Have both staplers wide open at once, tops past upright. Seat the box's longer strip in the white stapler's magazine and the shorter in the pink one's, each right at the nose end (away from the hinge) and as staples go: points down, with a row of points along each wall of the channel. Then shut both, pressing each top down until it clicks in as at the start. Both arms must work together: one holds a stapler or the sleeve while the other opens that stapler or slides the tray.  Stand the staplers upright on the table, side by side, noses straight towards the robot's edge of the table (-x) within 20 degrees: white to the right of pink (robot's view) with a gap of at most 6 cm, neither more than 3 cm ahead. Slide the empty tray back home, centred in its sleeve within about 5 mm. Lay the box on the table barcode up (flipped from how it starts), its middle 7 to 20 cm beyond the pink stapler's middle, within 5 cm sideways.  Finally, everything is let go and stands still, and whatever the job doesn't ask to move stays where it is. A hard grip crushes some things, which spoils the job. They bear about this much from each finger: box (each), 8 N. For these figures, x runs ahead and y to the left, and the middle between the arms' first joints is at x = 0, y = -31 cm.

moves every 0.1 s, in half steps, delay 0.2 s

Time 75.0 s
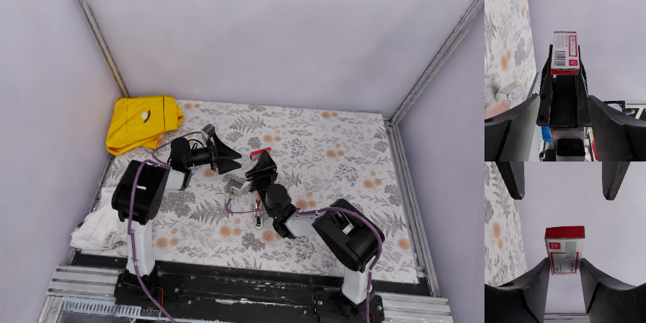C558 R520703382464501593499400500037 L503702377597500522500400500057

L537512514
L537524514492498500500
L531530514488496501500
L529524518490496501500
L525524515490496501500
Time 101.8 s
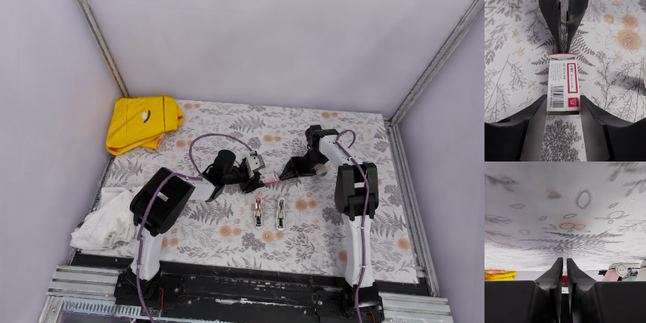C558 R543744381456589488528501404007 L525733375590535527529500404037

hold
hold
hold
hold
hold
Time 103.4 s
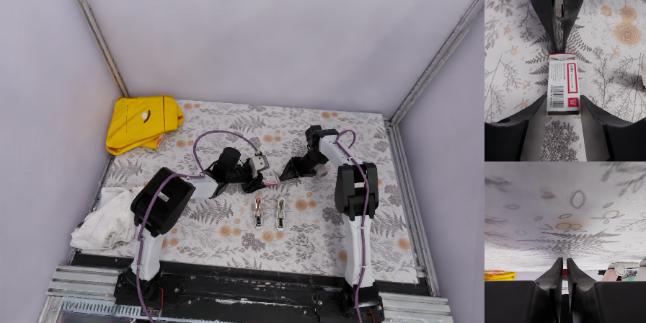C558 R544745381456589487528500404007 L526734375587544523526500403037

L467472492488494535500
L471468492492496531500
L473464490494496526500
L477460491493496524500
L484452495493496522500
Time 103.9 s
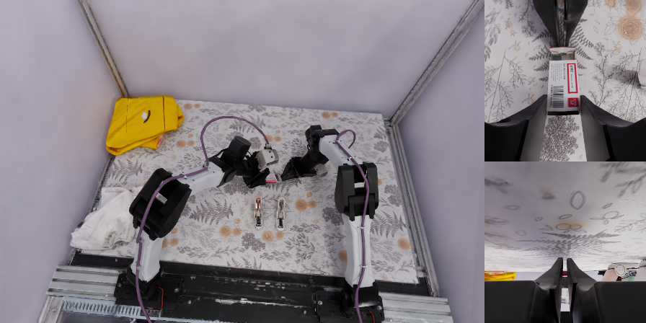C558 R544745381457589487528500404007 L525730375577561520526499404037

L488458497497498518500
L488468495499498512500
L485486489499498510500
L487490491498498508500
L492484494
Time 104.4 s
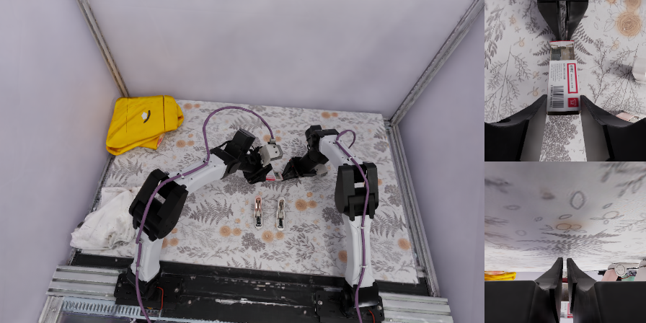C558 R544745381457589487528500404007 L524726375572567519526499404037

L494482496
L496480498
L500478502
L502478504
L502486504
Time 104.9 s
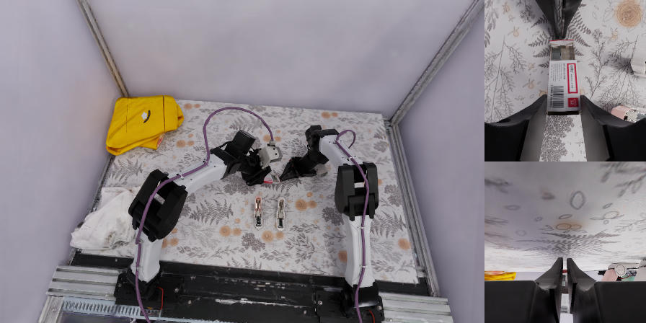C558 R544745381457589487528500404007 L523726374569570518527498404037

L502496502
L500504500
L500506500
L500506500
L500506500
L500506500
L500506500
L500506500
L500506500
L500506500
L504504504500500494500
L506502508501500488500
R510492501502500496500 L498508506506500472500
R520482503504500492500 L488518501510500459500
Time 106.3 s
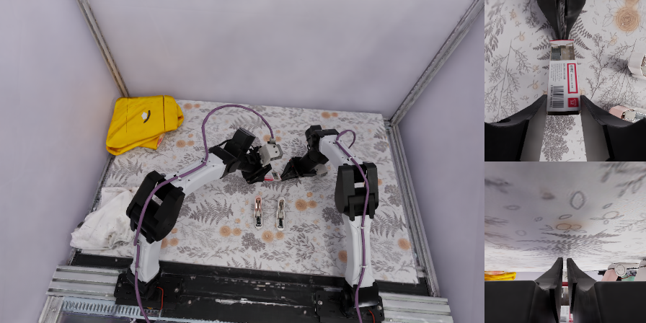C558 R544745381457589487528500404007 L523723374570568520527500404037

R528472504503500488500 L479528491511502449500
R537462508505500486500 L480510501516500439500
R529450508507500482516 L495488510524502430500
R518442505511498477516 L503480510528502428500
R508436502510498473529 L508498508528504430500
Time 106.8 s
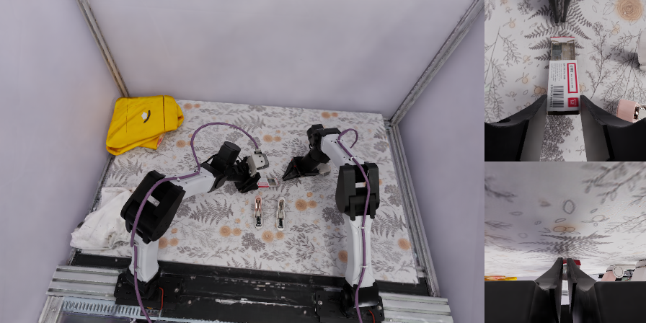C558 R547744382461591488528499404009 L518734372581555522528497404037

R502428502512498473518 L510526501524504436500
R494426504515498479513 L506536494515504453500
R482432501515498479507 L502514492510504467500
R476440495515500477506 L504474498511504477500
R472448496514502473511 L502470500509502485500
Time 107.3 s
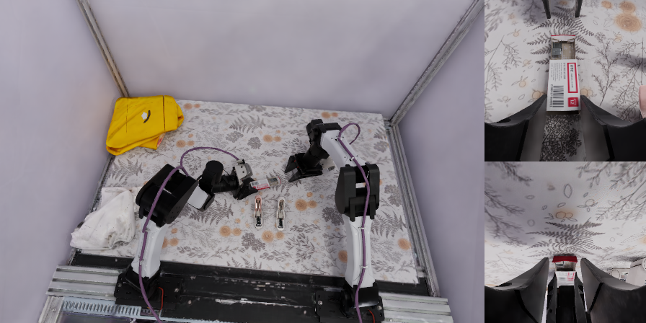C558 R549741382473596489529497404040 L518741372593525527528498404037

R468448496516502471507 L496494496502502492500
R468452496516502471505 L494510496
R472454498516504473500 L494518494
R478456501517504477500 L492524496
R482456503517504481500 L492530496494498498500
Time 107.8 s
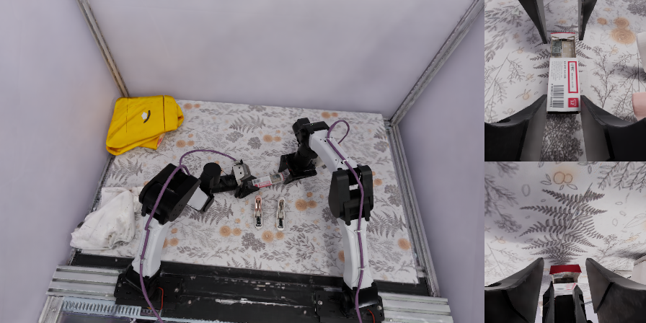C558 R544740380487599492530496405052 L520737373595516526526503404037

R484454505515504483500 L492530496494498498500
R484452505515504485500 L492526496496498496500
R480452503515502487500 L492524496496498496500
R480456499515502487500 L492524496496498496500
R484458499513502489500 L490522497494498496500
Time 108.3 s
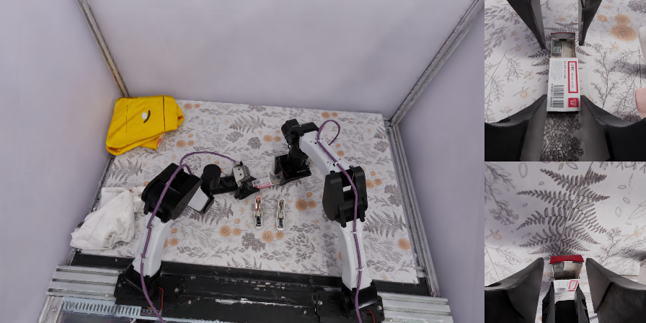C558 R541740379497600495529496404052 L520739373595515526526503404037

R490458503512502493500 L490520497494498496500
R496456504512502495500 L490518497494498498500
R500456506512502497500 L490518497494498498500
R498456506510502497500 L490518497494498498500
R498456504510502497500 L490518497494498498500
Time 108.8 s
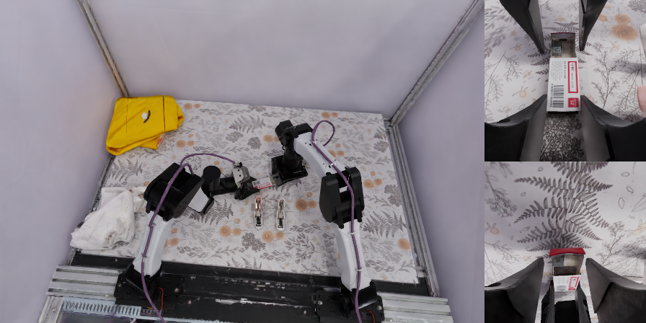C558 R539740379502600496529496404052 L520740373595514526526503404037

R498458504510500497500 L490518497494498500500
R496466504508500500500 L492512494
R494480502 L496506494
R496498500 L498504494
R500510498 L500502496
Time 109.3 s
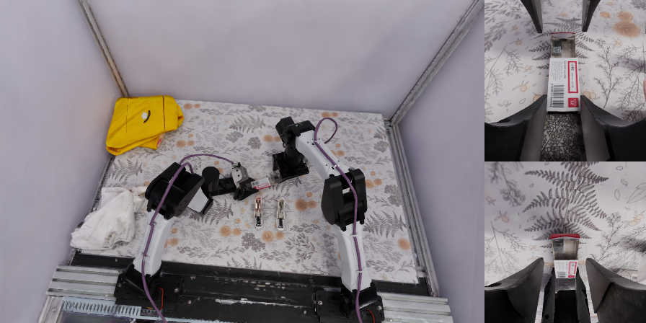C558 R539734380502600501528500404052 L519742373595514527527502404037

R502514496 L500502496
R502514498
R502514498
R502512498
R502512498
R502512498
R500512498
R500512498
R500512498 L502504500495500510500
R500512498 L504506500493500518500
R500512498 L502506500493500518500
R500510498 L500506504495500514500
R500508498 L502504506499498510500
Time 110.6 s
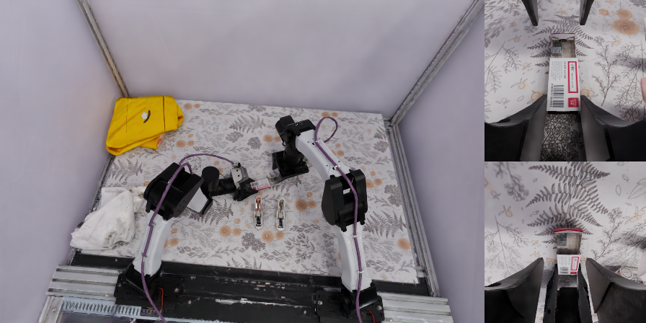C558 R538733380502600502528501404052 L518742372595517527527500404037

L504502508498498506500
L504504508498498506500
L504502508500498506500
L504504506
L502502506
